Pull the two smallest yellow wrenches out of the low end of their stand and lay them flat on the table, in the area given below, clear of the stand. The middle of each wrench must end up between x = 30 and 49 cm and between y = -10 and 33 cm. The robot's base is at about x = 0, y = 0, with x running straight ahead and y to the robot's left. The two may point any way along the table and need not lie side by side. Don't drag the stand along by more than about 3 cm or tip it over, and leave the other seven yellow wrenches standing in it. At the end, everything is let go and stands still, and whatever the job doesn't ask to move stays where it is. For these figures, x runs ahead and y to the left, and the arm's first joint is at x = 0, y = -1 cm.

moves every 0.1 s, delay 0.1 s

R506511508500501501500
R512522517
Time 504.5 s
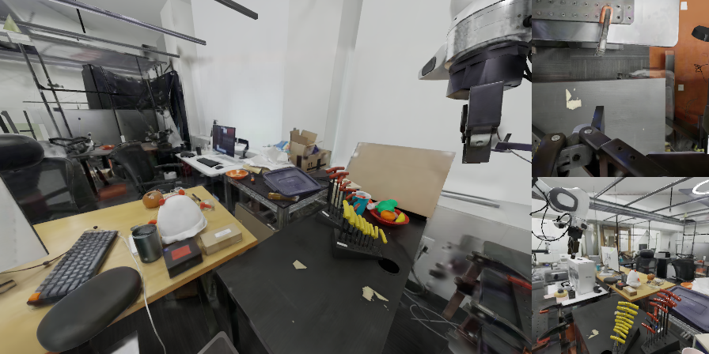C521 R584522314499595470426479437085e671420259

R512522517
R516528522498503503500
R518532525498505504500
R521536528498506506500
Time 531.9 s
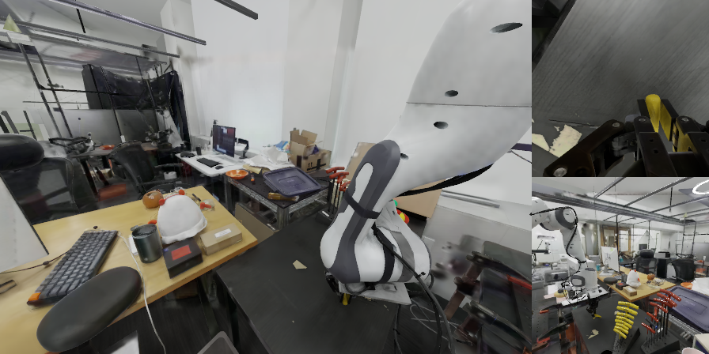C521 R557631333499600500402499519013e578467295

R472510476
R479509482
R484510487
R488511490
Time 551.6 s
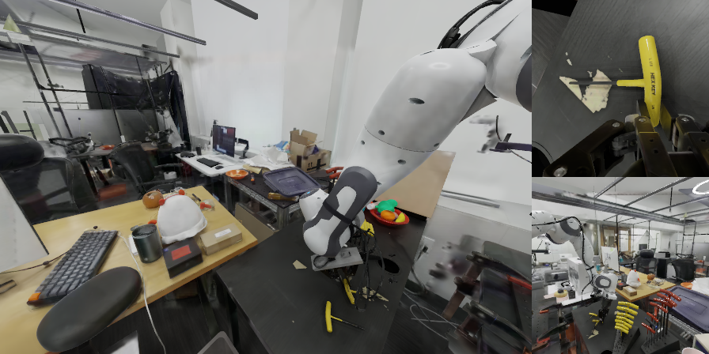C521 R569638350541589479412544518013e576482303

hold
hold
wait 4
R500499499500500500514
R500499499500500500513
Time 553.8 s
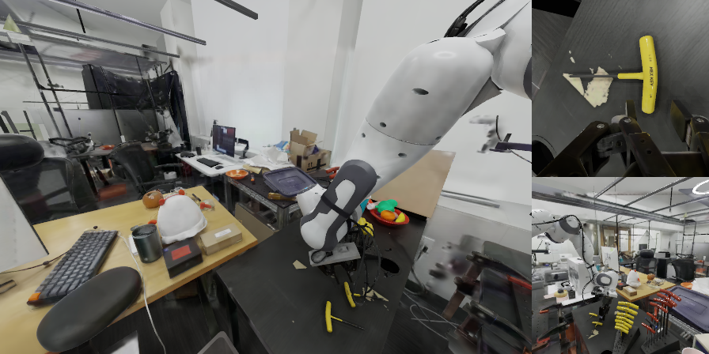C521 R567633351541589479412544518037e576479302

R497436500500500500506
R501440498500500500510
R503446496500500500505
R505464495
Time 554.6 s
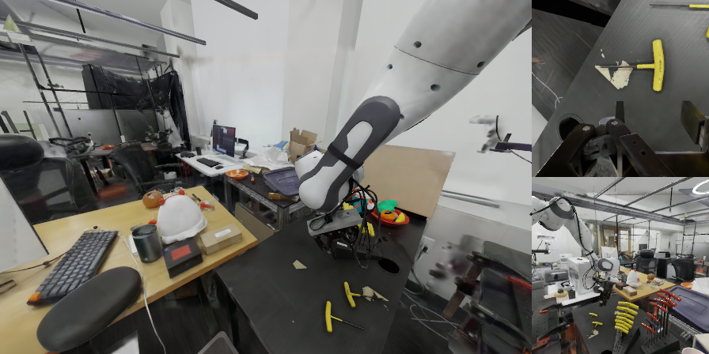C521 R564609352540589478412544516052e581462298

hold
R498499503
R497499503
R498499502
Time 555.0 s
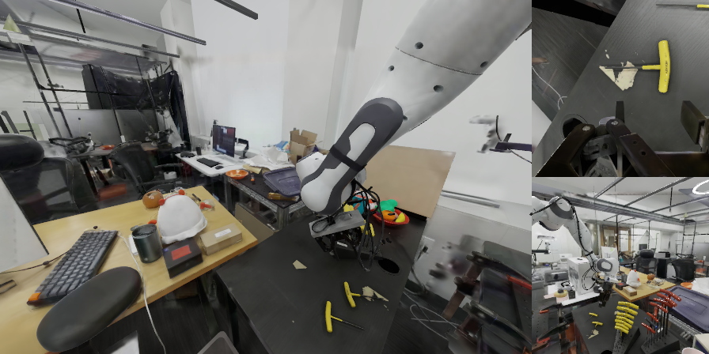C521 R566609352541588478412545516052e581462297

hold
hold
hold
hold
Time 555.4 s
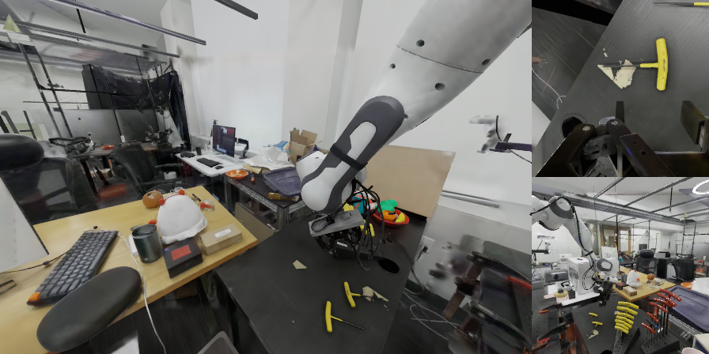C521 R565609352541589479412544517052e581461297

hold
hold
hold
hold
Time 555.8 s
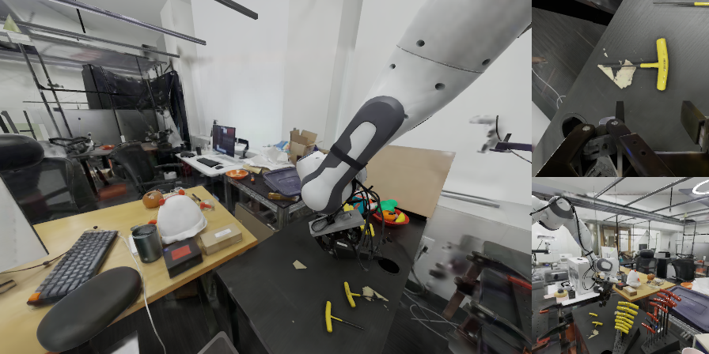C521 R565609352541589479412544517052e581461297

hold
hold
hold
hold
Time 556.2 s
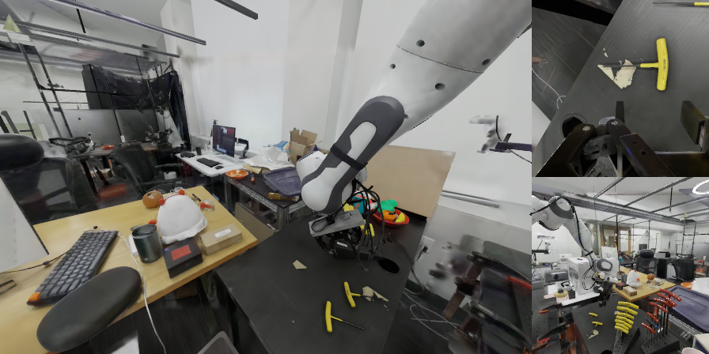C521 R565609352541589479412544517052e581461297

hold
hold
hold
hold
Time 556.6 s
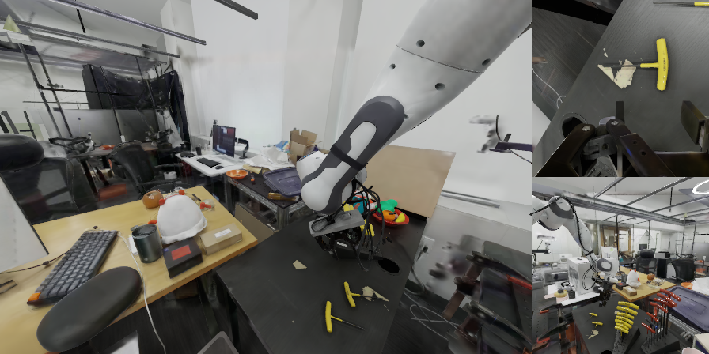C521 R565609352541589479412544517052e581461297

done
